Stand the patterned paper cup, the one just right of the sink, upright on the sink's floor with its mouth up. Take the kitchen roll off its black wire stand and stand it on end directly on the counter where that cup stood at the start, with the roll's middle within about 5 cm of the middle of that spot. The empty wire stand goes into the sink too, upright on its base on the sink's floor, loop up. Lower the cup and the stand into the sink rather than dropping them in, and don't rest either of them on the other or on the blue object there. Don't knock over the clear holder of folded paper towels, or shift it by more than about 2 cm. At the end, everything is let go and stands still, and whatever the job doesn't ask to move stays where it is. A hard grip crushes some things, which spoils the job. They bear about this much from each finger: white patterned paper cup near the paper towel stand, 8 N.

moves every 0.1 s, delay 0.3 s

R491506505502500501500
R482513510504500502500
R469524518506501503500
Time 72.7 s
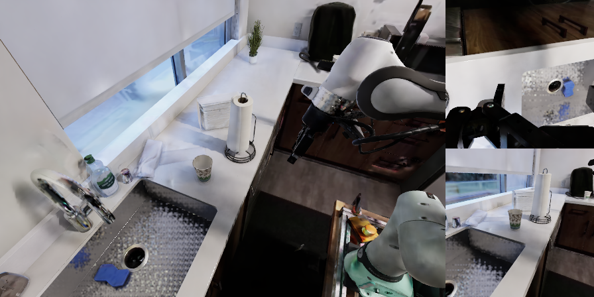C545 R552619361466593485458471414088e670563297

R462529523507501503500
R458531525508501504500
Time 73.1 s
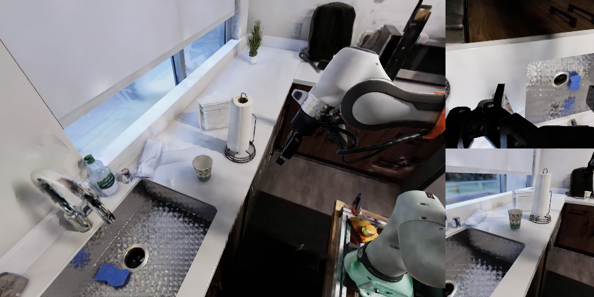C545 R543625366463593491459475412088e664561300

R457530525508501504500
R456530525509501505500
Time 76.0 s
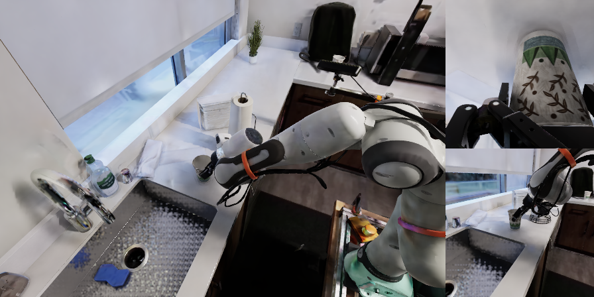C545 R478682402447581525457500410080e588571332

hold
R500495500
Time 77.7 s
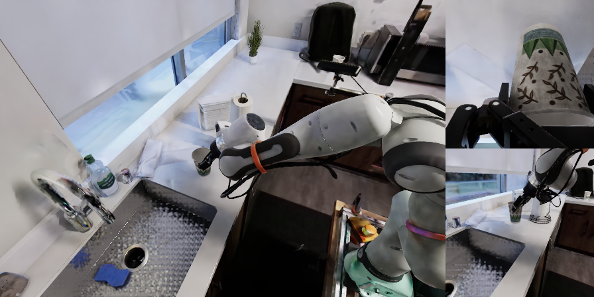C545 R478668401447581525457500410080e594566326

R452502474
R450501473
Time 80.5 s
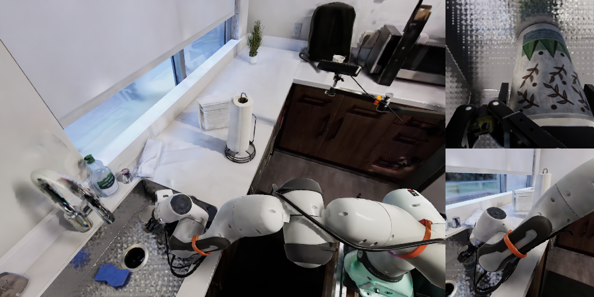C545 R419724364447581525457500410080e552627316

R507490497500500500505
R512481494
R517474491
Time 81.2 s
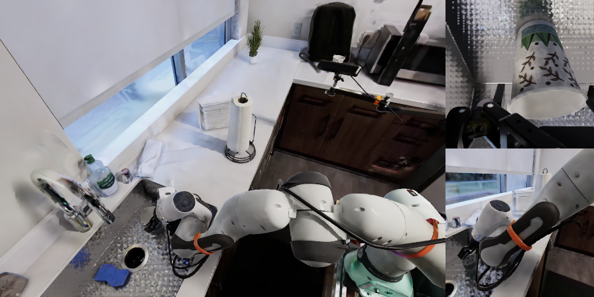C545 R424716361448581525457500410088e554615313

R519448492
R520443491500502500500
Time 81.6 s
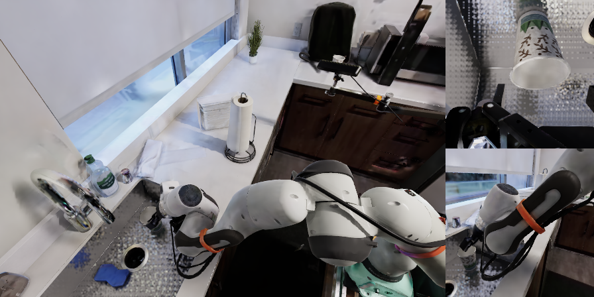C545 R430699358447581526457500410088e560599309

R523447498502504500500
R527448502502505500500
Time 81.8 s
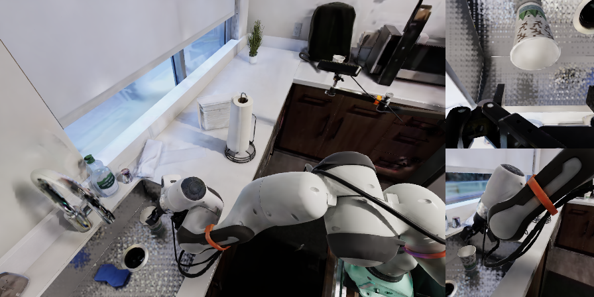C545 R434686356447581526456500410088e566590306

R531450507501506500500
R535453516502508501500
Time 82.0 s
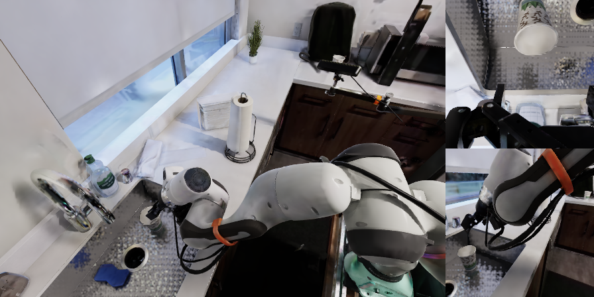C545 R438675356447580527454500411088e572582304

R537456518503509501500
R539462522503510501500
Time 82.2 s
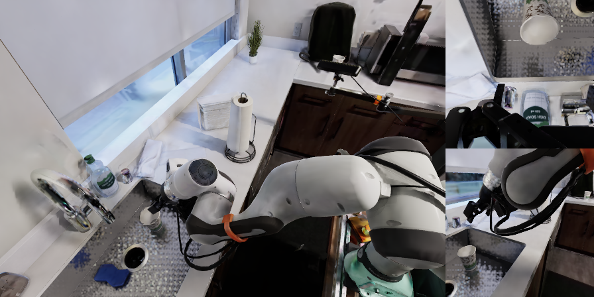C545 R443663357448580530451500413088e579575301

R541464526503512501500
R542466530503512502500
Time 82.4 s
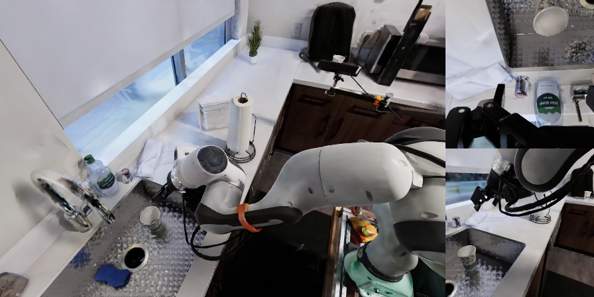C545 R450653361449579534446501416088e586569300

R542468528503512502500
R541470529503511502500
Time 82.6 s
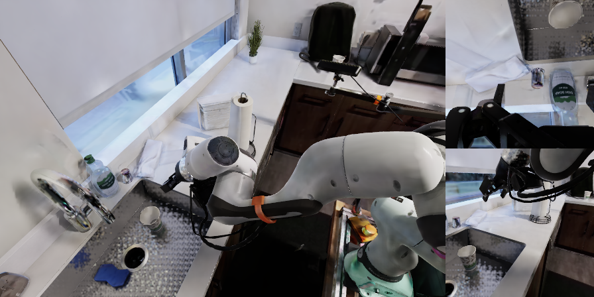C545 R458645366451578539439502421088e593565300

R525481517502507501500
R525480516502507501500
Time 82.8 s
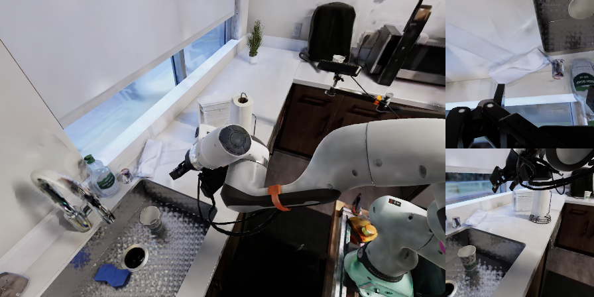C545 R467638373453576545432502426088e600561301

R534473525503511502500
R543464533504513503500
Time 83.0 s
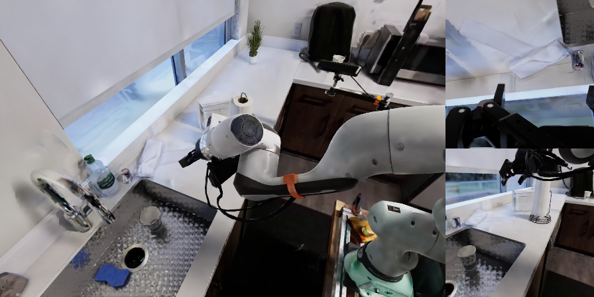C545 R474632379456575550427502431088e606559302

R543466530503512502500
R541468528503511502500
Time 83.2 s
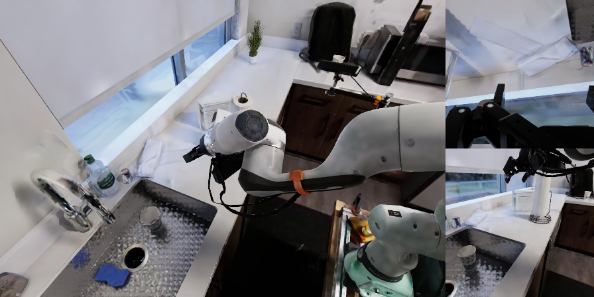C545 R479629383458574553423503436088e609558300

R541469530503511502500
R542472533503511502500
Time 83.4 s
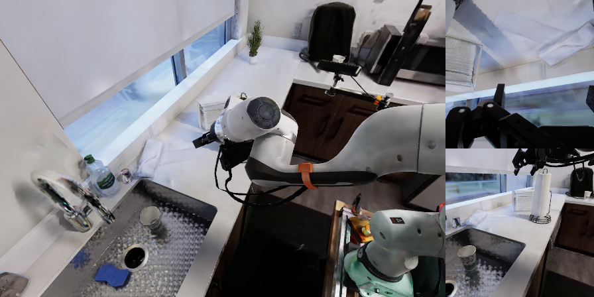C545 R488621391462572559417502444088e612558295

R542480536503510502500
R541487539503510502500
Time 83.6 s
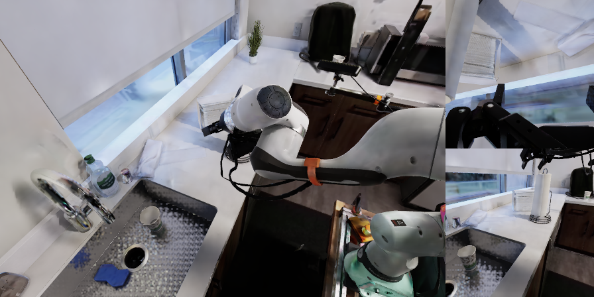C545 R497614398466570563413502451088e614558290

R540498542503509502500
R537502542503508502500
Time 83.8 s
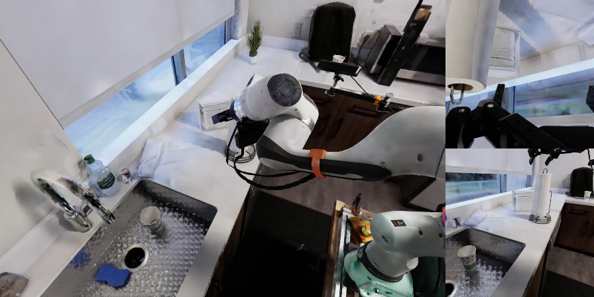C545 R506609406471568567409502459088e614559288

R528503533502505502500
R520502525502504501500
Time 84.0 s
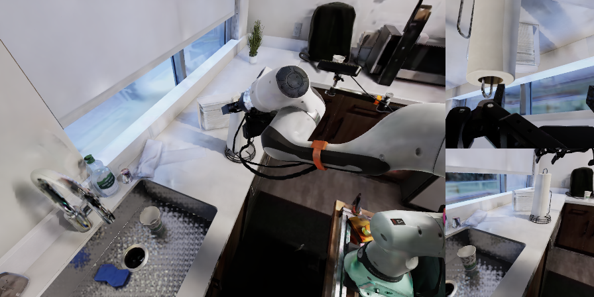C545 R515608415475567570406501466088e614559287

R507500511
R501498503
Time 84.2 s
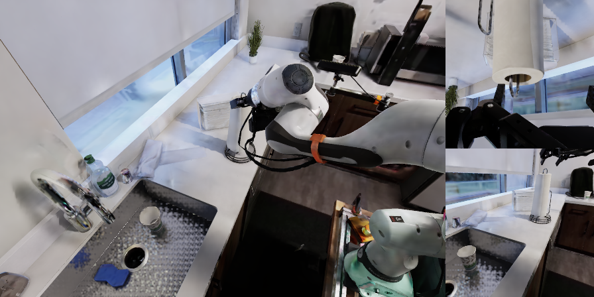C545 R522609424478566572404500471088e612559289

R498497499
R500497500
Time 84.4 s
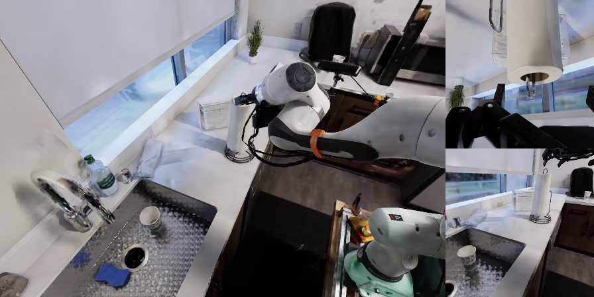C545 R526610428480565573404500473088e611559290

R500497500
R500498500
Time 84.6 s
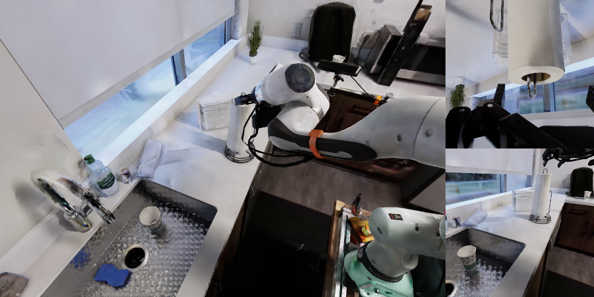C545 R525610428480565573404500473088e611559291

hold
hold
hold
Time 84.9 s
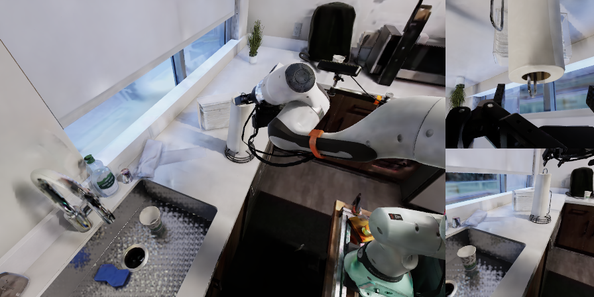C545 R525610428480565574404500473088e611559290

R498506508
R497513516
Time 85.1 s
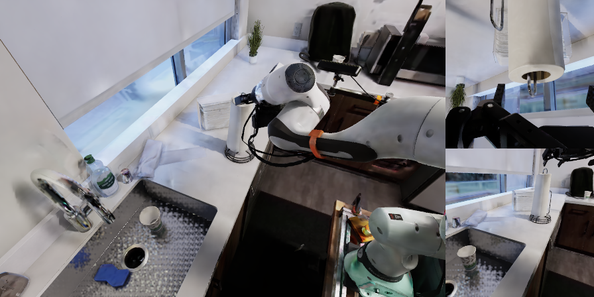C545 R525610428480565574404500473088e611559290

R493520524
R493520526
